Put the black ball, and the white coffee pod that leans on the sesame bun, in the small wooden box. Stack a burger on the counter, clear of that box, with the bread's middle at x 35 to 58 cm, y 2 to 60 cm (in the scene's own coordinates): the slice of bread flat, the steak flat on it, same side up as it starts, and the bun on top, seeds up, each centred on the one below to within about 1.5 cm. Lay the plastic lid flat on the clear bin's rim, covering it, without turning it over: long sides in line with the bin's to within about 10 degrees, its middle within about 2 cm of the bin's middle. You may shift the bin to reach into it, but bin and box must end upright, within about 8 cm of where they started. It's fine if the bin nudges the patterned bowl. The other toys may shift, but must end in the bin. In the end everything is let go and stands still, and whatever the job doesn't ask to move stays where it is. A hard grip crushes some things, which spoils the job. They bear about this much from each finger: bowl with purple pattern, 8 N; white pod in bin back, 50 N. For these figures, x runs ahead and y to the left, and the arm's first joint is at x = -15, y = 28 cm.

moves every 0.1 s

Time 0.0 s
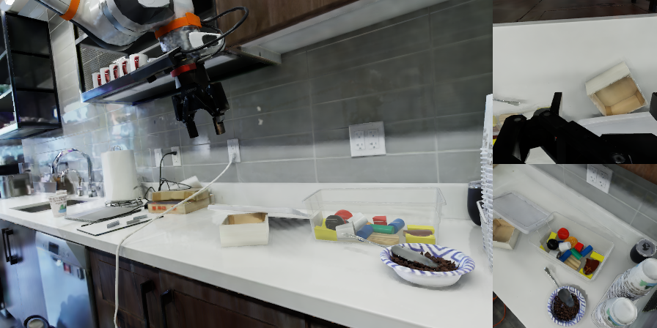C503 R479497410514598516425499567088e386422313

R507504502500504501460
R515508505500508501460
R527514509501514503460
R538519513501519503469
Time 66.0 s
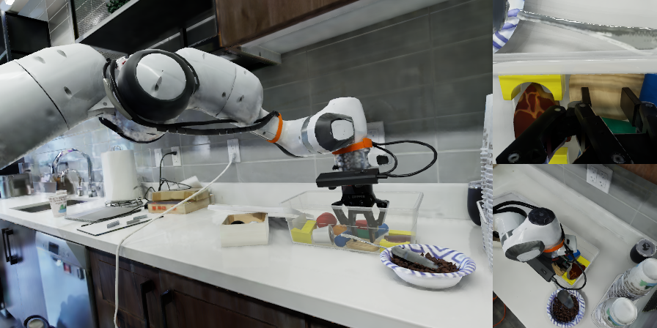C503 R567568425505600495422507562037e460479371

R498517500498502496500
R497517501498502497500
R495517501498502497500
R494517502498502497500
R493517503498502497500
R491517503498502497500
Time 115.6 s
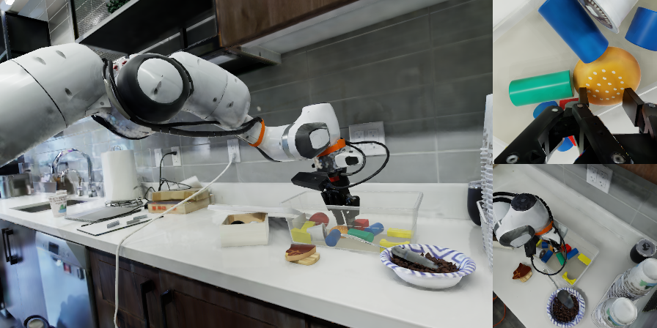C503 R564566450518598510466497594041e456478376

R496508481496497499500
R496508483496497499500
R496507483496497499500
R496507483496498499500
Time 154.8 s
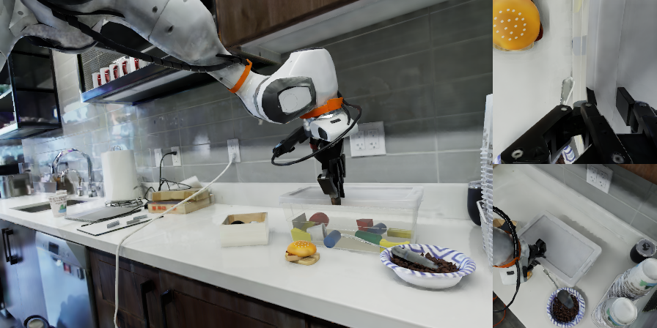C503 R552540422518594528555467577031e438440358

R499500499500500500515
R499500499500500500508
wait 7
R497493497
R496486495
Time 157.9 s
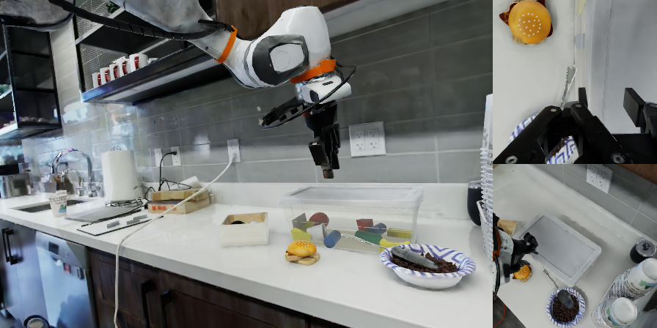C503 R548522416517595527555468577043e430432352

R502499501
hold
hold
hold
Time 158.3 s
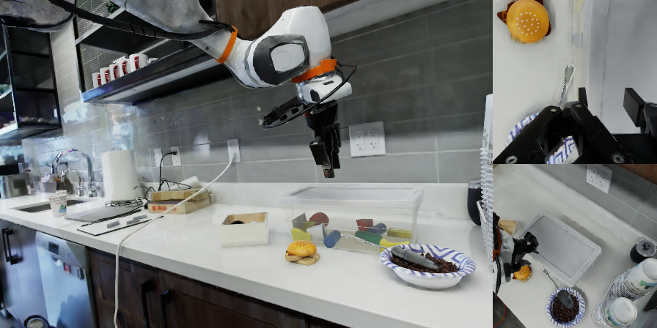C503 R549522417518595527555468577043e430432352

hold
hold
hold
hold
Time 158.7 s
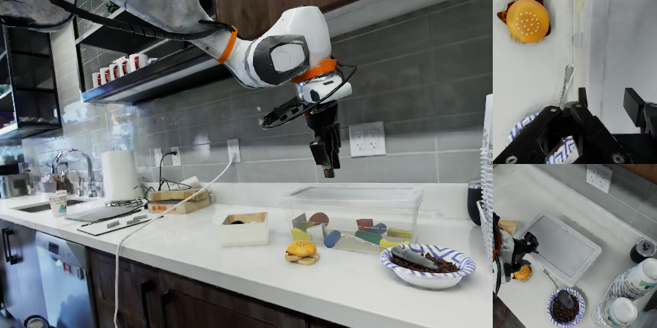C503 R549522417518595527555468577043e430432352

hold
hold
hold
hold
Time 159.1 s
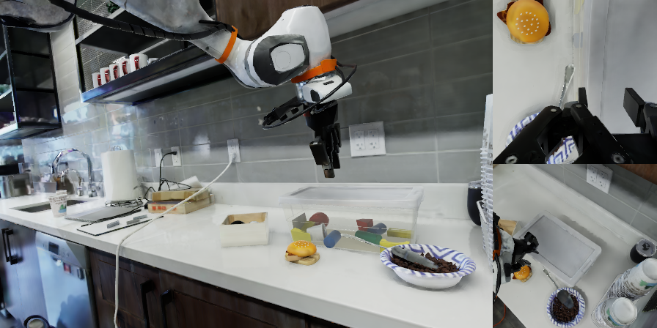C503 R549522417518595527555468577043e430432352

hold
hold
hold
hold
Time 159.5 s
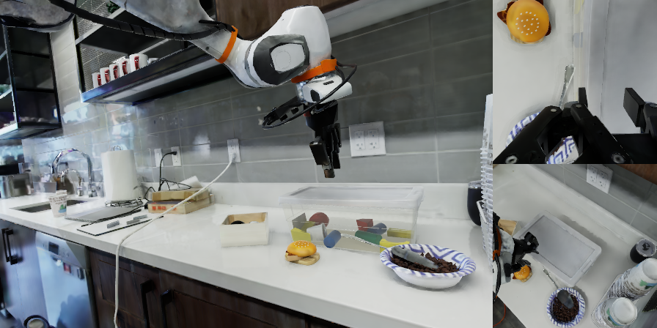C503 R549522417518595527555468577043e430432352

done
